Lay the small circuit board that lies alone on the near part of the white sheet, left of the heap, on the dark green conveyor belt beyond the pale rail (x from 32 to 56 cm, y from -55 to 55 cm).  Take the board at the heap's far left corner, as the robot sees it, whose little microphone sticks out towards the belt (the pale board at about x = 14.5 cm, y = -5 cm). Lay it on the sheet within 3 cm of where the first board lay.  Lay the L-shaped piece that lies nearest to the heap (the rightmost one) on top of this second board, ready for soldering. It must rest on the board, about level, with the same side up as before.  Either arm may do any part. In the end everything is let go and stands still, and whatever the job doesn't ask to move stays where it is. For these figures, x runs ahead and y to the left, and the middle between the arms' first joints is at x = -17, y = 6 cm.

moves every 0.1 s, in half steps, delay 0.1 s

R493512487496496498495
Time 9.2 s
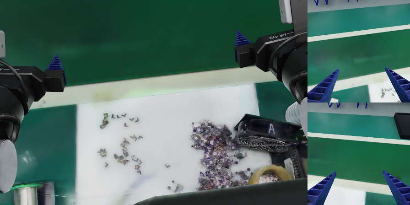C576 R554663334481561577597498526104e575655230 L445664319504560580600497497103e446657212

R487522472491490493495
R479532455487486489488e547492493
R473536449485484488491e559490494
R480530462489486491495
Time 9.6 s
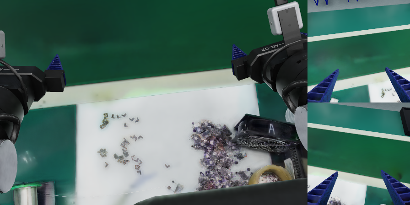C576 R550669326479569570594494535091e580655230 L445664319504560580600497497103e446657212

R480528464489486491488
R477538451485484488488e538488504
R475536451485484488494e544486507
R477538449485482486489
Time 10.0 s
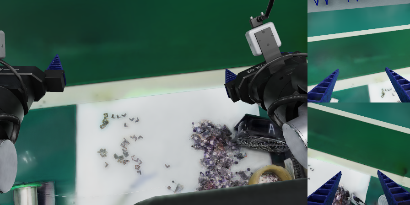C576 R546676317478577560589491545080e586653229 L445664319504560580600497497103e446657212

R471538449485482488489
R475536453485484488494
R477538451485484488488e519492514
R475540449485482486489e520490518
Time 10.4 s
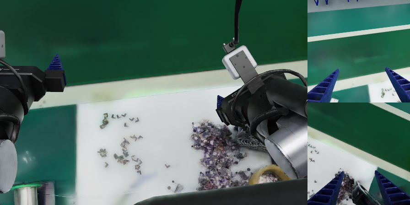C576 R540684307478584549582489556064e588652230 L445664319504560580600497497103e446657212

R477536451485484486494
R475536453485484488488
R473540451483482488488
R477538453485484488494e504496523
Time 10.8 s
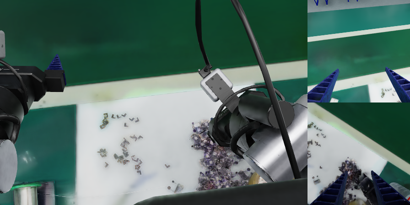C576 R536692296481591536573489567048e589651234 L445664319504560580600497497103e446657212

R477536453485484488489e505494527
R477540449483482486489
R475536453485484488494
R475536453485484488495
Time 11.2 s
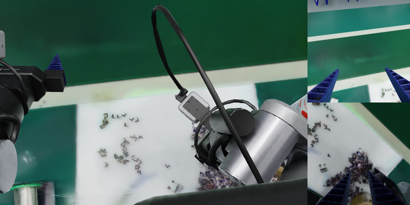C576 R532699287485596525565491575038e588651237 L445664319504560580600497497103e446657212

R475540449485482488495e489496529
R477538453485484488500e492494533
R481538456485484486500
R475538449485482486500
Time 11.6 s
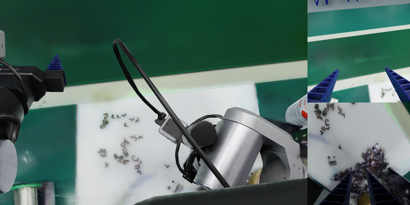C576 R526708276492599512554495584033e583651242 L445664319504560580600497497103e446657212

R477536451485484488500
R480530460489488491500e486492533
R485526468493492493500e496488538
R490522479496492496500
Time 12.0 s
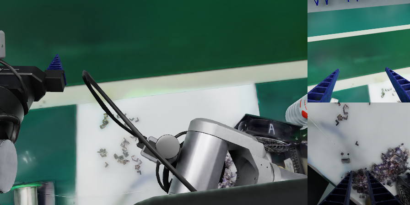C576 R522715267498600503546499589033e579651246 L445664319504560580600497497103e446657212

R490516479496494498500
R490512483496496498500e495490526
R491510487e501486532
R498508496
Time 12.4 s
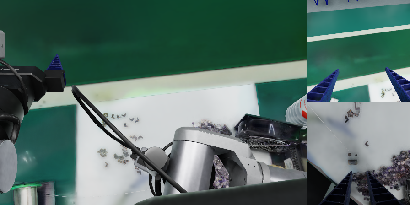C576 R520717263499600500544500590033e578650249 L445664319504560580600497497103e446657212

R497508492
R497508492
R495508489e501488526
R493508489e503484532
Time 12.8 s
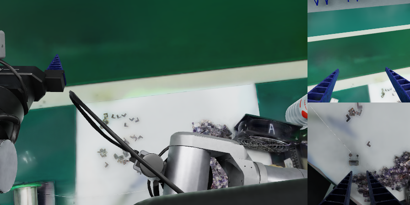C576 R519719260499600499544501590033e578649251 L445664319504560580600497497103e446657212

R500504500
hold
hold
hold
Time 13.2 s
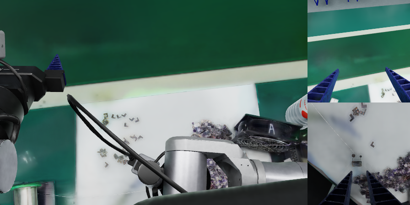C576 R519720261500600500543500590033e578648254 L445664319504560580600497497103e446657212

hold
R496504500
R494508499
R494510499
R494512499e496488522
R494512499e495486526
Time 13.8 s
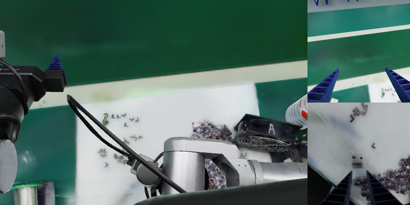C576 R518721260500600500544500590033e577648254 L445664319504560580600497497103e446657212

R498510504
R496510500
R494506497
R498506500e498490518
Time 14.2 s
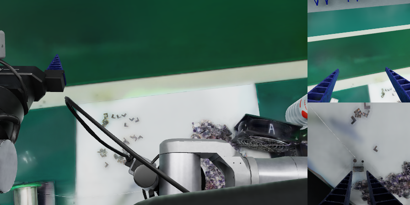C576 R517723260500600500544500590033e577646258 L445664319504560580600497497103e446657212

R498506500e498488520
R504504504
R500504500
R500504500
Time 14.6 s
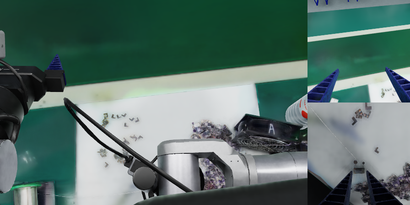C576 R517724260500600500544500590033e576645260 L445664319504560580600497497103e446657212

R500504500
R500504500e498490516
R500504500e498488518
R502504504
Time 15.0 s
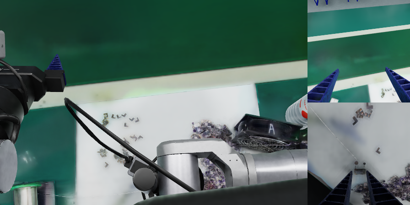C576 R517725260500600500544500590033e576644261 L445664319504560580600497497103e446657212

R500504500
R500500500
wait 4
R500502500
R500502500500500500468
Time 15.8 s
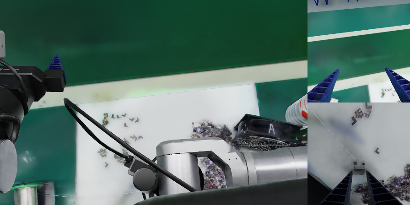C576 R517725260500600500543500590033e576643262 L445664319504560580600497497103e446657212

R500502500500500500468
R500496500500500500481
R500496500500500500481
R500498500500500500481
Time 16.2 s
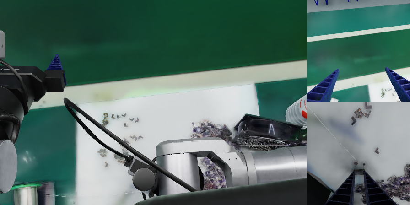C576 R517725260500600500543500590021e576643262 L445664319504560580600497497103e446657212

R500492500
R500484500
R498474500
R498466502e501480526
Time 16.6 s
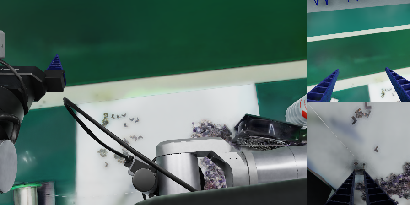C576 R517722260500600500544500590021e576643263 L445664319504560580600497497103e446657212

R498478502e500482522
R498494504
hold
hold
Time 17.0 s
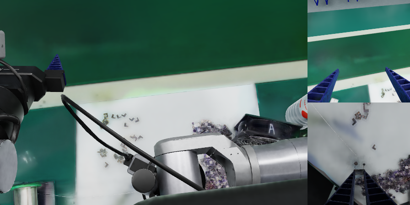C576 R517719260500600500544500590021e576640266 L445664319504560580600497497103e446657212

hold
R500492516
R500484534
R502480559506494501490
R505482571510488501490
R502488555508492501490e503468532
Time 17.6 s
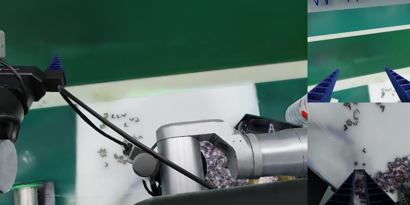C576 R517716268500600502540498592021e577638269 L445664319504560580600497497103e446657212

R502492555508492501490e501470530
R505494567510488499490
R507496571510488499490
R503498571510488499490
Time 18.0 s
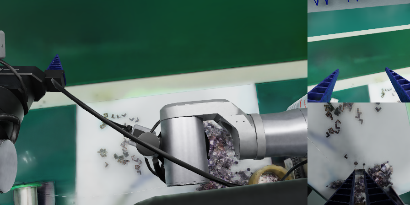C576 R518715282498600510531491595021e577632274 L445664319504560580600497497103e446657212

R504498573510488499490
R505498571510490501490
R507500571510490501490
R504500573510488499490
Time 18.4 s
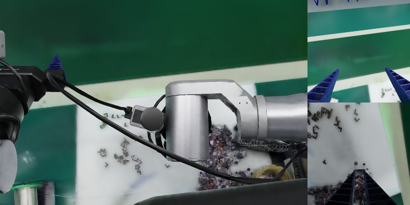C576 R518715295497599515523486596021e578628277 L445664319504560580600497497103e446657212

R505498571510488499490
R505498571510488501490
R506500573512488501490
R507500571512490499490e498498502
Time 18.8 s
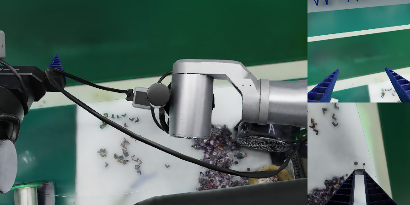C576 R519715311494597523512477597021e578625279 L445664319504560580600497497103e446657212

R507500569510490499490e496500502
R503502569508490501490
R505500569510490501490
R503502569510488501490
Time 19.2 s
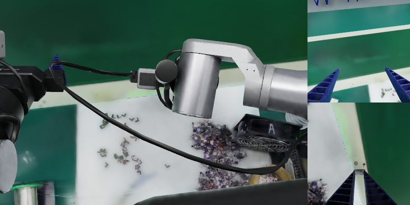C576 R520715326492595530504471595021e577624280 L445664319504560580600497497103e446657212

R505508571510488499490
R505510567508490499490
R504516555504496500490
R505518545
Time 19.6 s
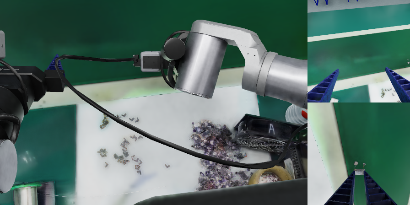C576 R520717339490593534497465594021e573624281 L445664319504560580600497497103e446657212

R502516534
R501510528
R502508522
R500508518
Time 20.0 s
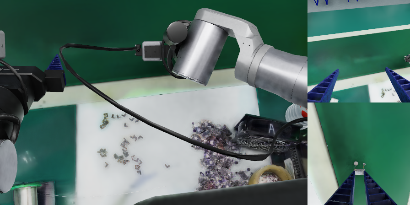C576 R521720345490593534497465594021e568624281 L445664319504560580600497497103e446657212

R499508512
R499508510
R499506510
R499506510
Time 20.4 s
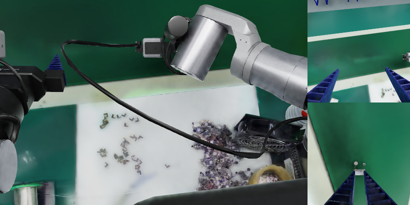C576 R521722347490593534497465594021e565625281 L445664319504560580600497497103e446657212

R499506510
R499506508
R500502504
hold
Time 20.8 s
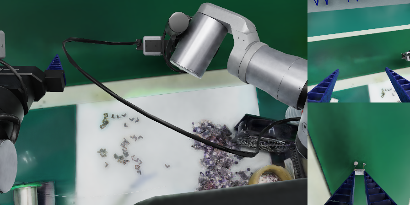C576 R521723349490593534497465594021e563625281 L445664319504560580600497497103e446657212

hold
hold
R498498500500500500514
R498498500500500500510
R498500500500500500507
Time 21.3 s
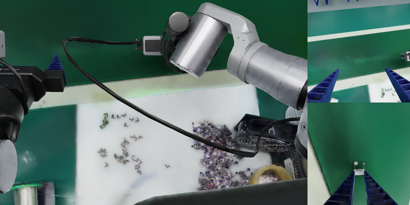C576 R521723349490593534497465594027e563625281 L445664319504560580600497497103e446657212

hold
hold
hold
R500494500
R500488500
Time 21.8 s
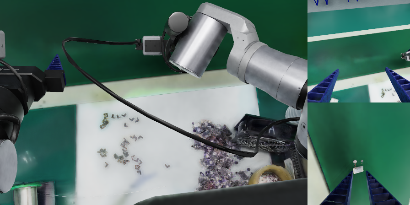C576 R521723348490593534497465594031e563625281 L445664319504560580600497497103e446657212

R500474502
R502464502
R498476502
R496492500
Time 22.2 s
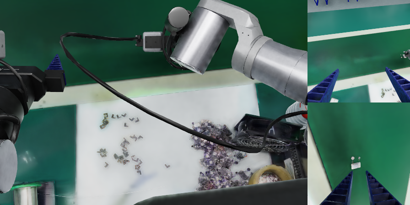C576 R521718349490593535497465594031e566623282 L445664319504560580600497497103e446657212

hold
hold
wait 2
R504496482496496498500
R508492467490492497500
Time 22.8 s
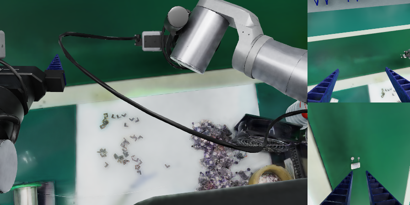C576 R521717348490594534497466594031e567622282 L445664319504560580600497497103e446657212

R508492447485488494500
R509490433483486492500
R505492452488490495500
R507496452488490497500
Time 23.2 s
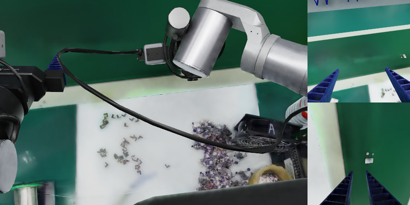C576 R522715338492597524488475596031e572621283 L445664319504560580600497497103e446657212

R511498435485488494500
R511498437485488492500
R509500437485488494500
R511502433483486494500
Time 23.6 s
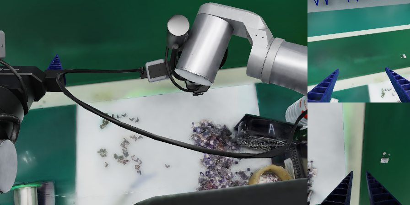C576 R524714324495599512479487597031e576620283 L445664319504560580600497497103e446657212

R511504439485488494500
R511508439485488492500e505516490
R513510431483486492500e503518488
R505510436485488494500
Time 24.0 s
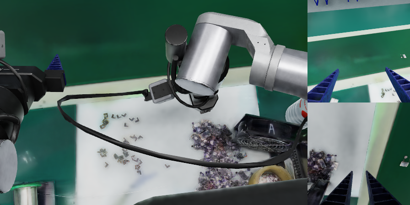C576 R527715311500600500469500595031e578621282 L445664319504560580600497497103e446657212

R506512448486490497500
R507514456488492497500
R506514462490494495500
R501510470492494497500
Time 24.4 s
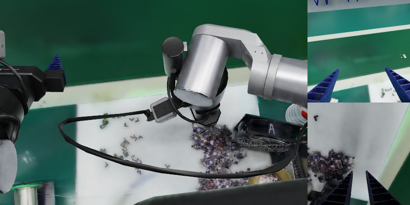C576 R528717302503600492464509593031e578623281 L445664319504560580600497497103e446657212

R503510476492496497500
R506510481
R504508484
R503508486
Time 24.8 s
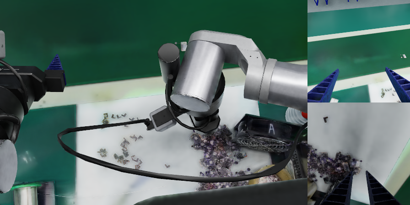C576 R528719298504599489463512592031e577624280 L445664319504560580600497497103e446657212

R503508488
R503508486
R503506488
R503506492
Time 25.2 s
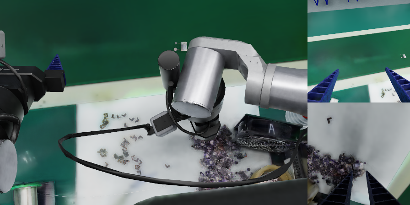C576 R529720296505599489463512592031e578624280 L445664319504560580600497497103e446657212

R500504496
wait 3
R498506498
R498510498500498502500
R498512498
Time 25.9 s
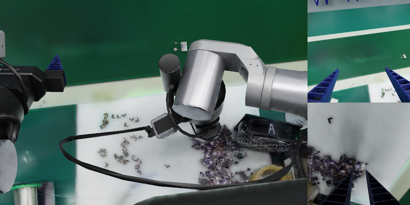C576 R529721296504599489462512592031e578625279 L445664319504560580600497497103e446657212

R502508500
R500508500
R500510500
R500510500
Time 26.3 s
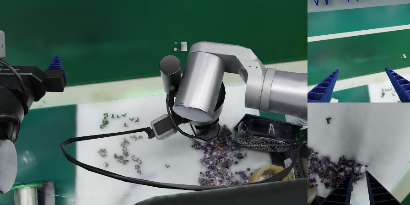C576 R529723296504599489462512592031e577626279 L445664319504560580600497497103e446657212

R500506502
R500506502
R500506502
R502504500
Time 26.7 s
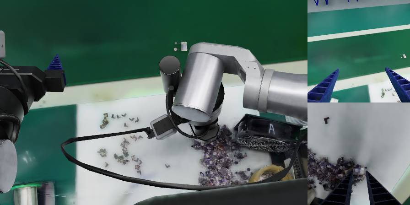C576 R529724296504599489462512592031e577626279 L445664319504560580600497497103e446657212

R502504500
R500504500
R500506500
R500506500
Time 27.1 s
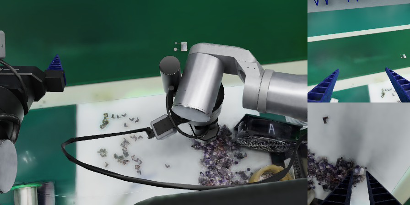C576 R529724296504599489462512592031e577626279 L445664319504560580600497497103e446657212

R502504500
R500500500
hold
R500498500
hold
R500500500
hold
R500500500500500500471
R500500500500500500471
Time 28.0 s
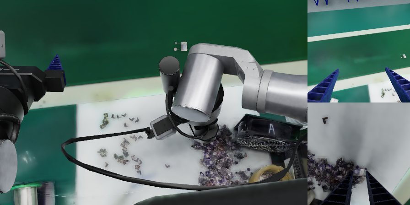C576 R528724296504599489462512592025e576627279 L445664319504560580600497497103e446657212

R500500500500500500481
R500500500500500500481
R500502500500500500481
R500494500
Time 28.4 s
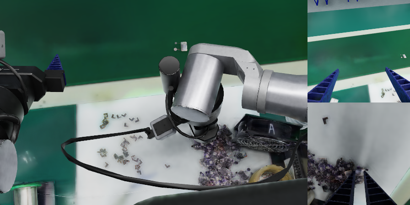C576 R528724296504599488462512592021e577626279 L445664319504560580600497497103e446657212

R500486500
R500474502
R500468502
R498478502
